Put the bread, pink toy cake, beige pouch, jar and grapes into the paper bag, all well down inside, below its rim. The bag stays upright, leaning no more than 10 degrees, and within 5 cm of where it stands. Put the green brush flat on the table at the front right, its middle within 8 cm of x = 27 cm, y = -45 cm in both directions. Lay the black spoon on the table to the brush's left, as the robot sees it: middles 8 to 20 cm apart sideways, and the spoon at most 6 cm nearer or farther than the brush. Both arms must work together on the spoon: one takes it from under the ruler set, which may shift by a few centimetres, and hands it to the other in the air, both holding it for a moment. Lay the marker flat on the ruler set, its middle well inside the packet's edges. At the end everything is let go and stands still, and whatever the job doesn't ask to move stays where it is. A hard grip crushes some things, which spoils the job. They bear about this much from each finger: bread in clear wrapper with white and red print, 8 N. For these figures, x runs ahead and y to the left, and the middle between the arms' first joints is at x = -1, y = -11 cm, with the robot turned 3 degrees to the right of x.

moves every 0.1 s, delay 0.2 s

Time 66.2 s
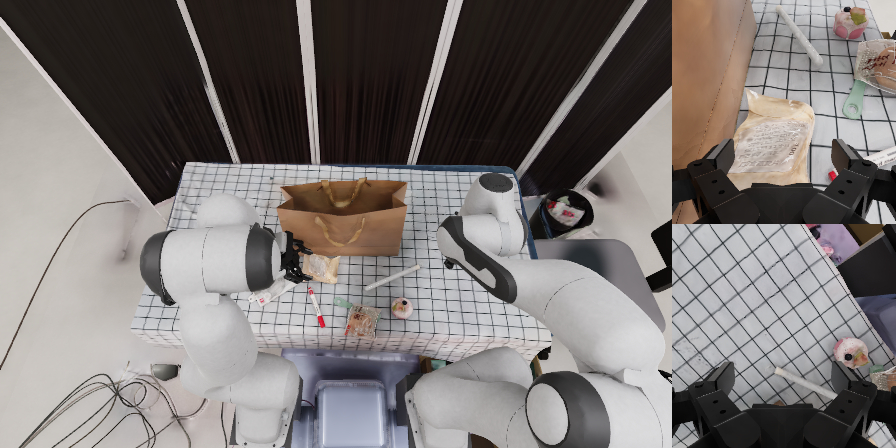C560 R585739360502600494436497423085e587630252 L477781370573568501503499400085e447635312

L502525505501501504500
L502524504501501504500
L500522503501502504500
L500521503502502504500
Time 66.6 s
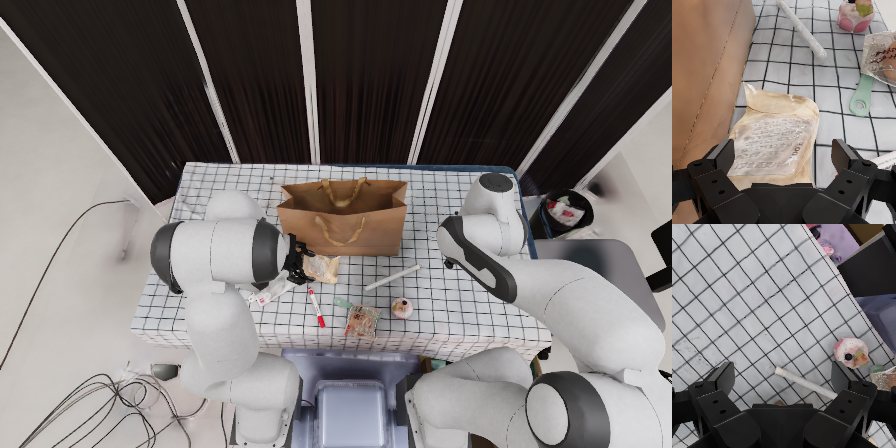C560 R585739360502600494436497423085e587630252 L478784371573568501504498400085e448637316

L500521503502502504500
L500522503502502504500
L501523502501502505500
L500522502501502505500
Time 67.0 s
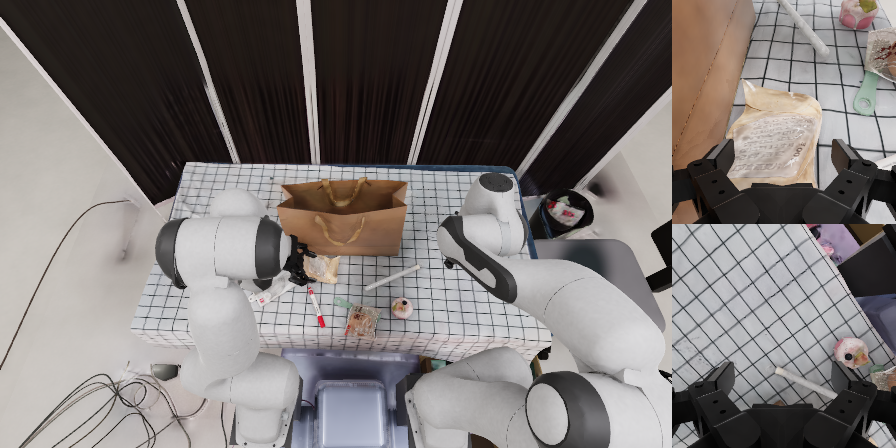C560 R585738360502600494436497423085e587630252 L480787371573568501503498400085e449639319

L499519502501502505500
L498516502501501504500
L497514502501501504500
L497513502502501504500
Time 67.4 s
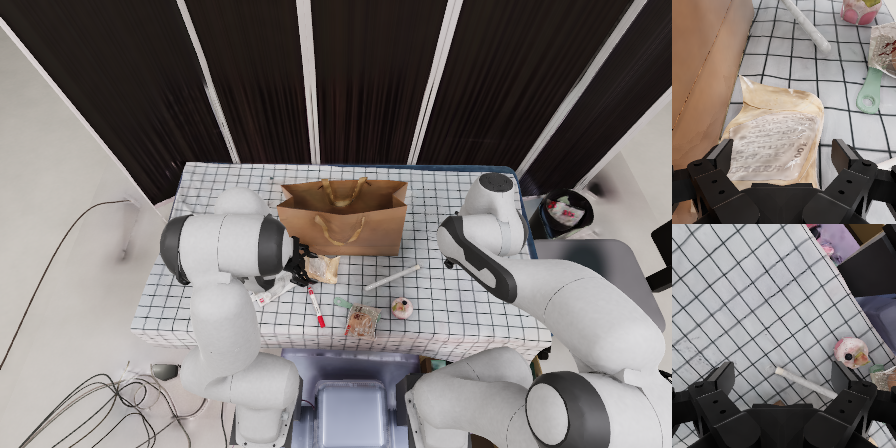C560 R585738360502600494436497423085e587630252 L480789371573568501503498400085e450640321

L497513502502502504500
L497512502501502504500
L498509501
L499505501
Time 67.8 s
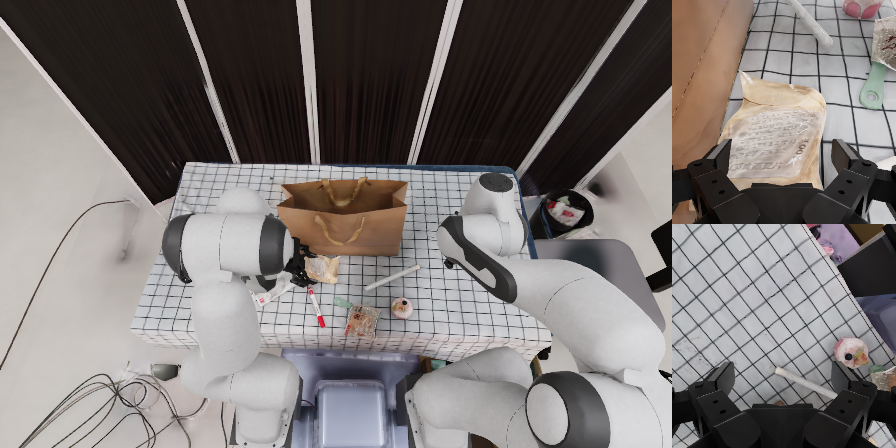C560 R585738360502600494436497423085e587630252 L480791371571570501502499400085e450641322

L499501501
L498499501
L498498500
L498498500
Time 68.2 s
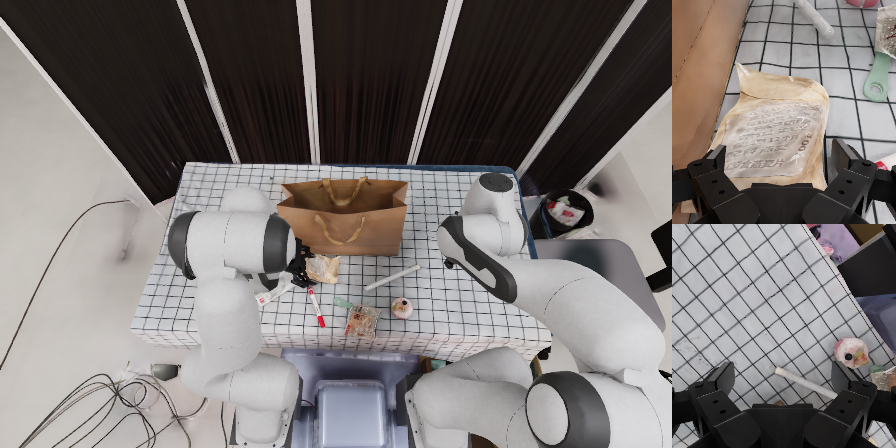C560 R585738360502600494436497423085e587630252 L480793371570571501501499400085e451642323

L499498500
L500498499
L501498499
L501498499
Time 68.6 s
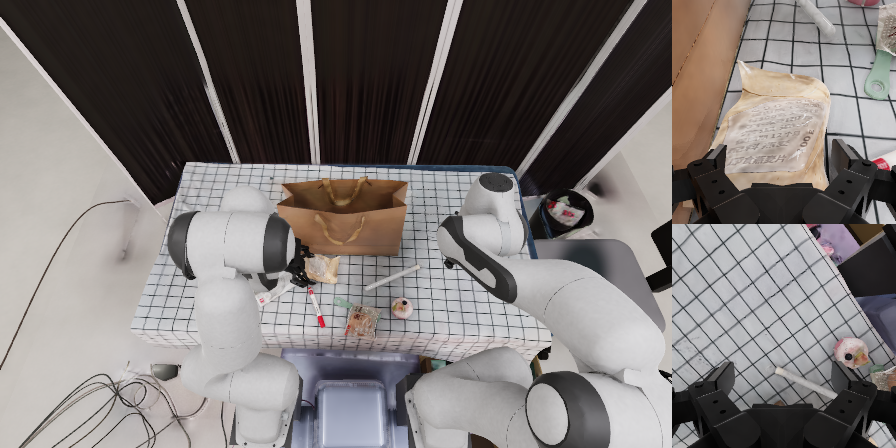C560 R585738360502600494436497423085e587630252 L479793372570571501502500400085e451642323

L501498499
L501498499
L501498499500500499460
L501498499500500499460
L501498499500500499460
L501498498500500499460
